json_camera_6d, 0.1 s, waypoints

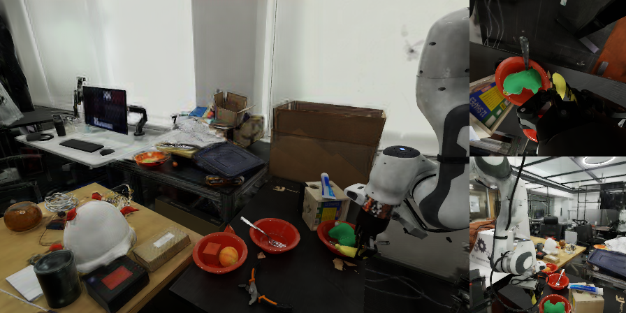R 373 290 714, -5 88 46, -26 44 -86, 27. Camera 611, 1 -93 -37
{"arm": {"position": [0.373, 0.290, 0.714], "rotation": [0.965, 0.162, -0.205, -0.257, 0.437, -0.862], "gripper": 0.027}}

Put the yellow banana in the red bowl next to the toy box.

{"arm": {"position": [0.340, 0.270, 0.728], "rotation": [0.975, 0.149, -0.167, -0.217, 0.442, -0.870], "gripper": 0.000}}
